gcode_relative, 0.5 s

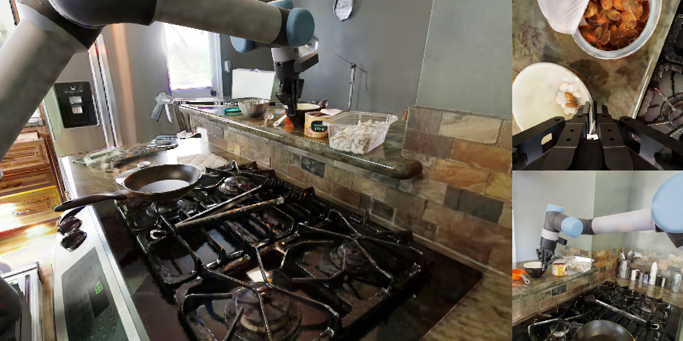R 816 183 236, 26 6 -96, -93 -25 -26, 6. Camera 172 -536 392, 53 77 -35, 82 -57 -1

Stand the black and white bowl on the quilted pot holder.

G91 G1 X0.0 Y0.0 Z23.4 A-0.2 B0.3 C0.0 S0.1
